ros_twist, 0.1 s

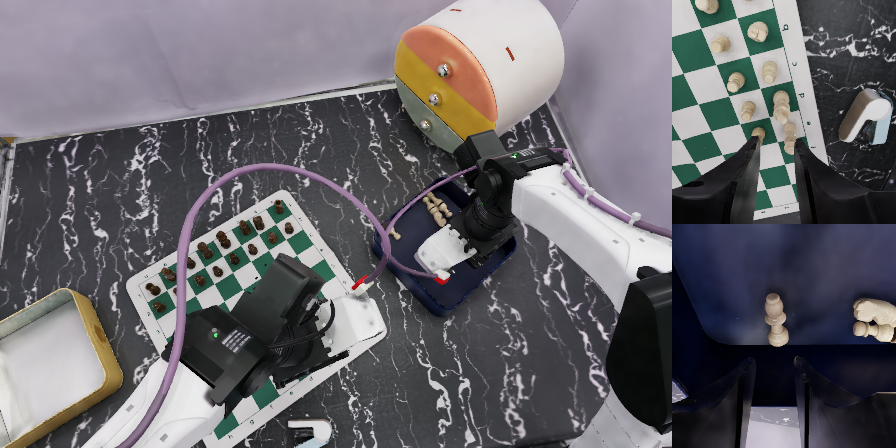R 384 -296 49, 0 0 -100, 86 51 0, 29. L 232 32 114, 6 -43 -90, -98 -19 3, 25. Camera 144 2 754, 39 -7 -92, -18 -98 0

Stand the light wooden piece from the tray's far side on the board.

right_twist: {linear: {x: 0.005, y: 0.003, z: 0.002}, angular: {x: 0.00, y: 0.00, z: 0.00}}
right_gripper: {position: 0.030}
left_twist: {linear: {x: -0.001, y: 0.001, z: 0.003}, angular: {x: 0.00, y: 0.00, z: 0.00}}
left_gripper: {position: 0.028}
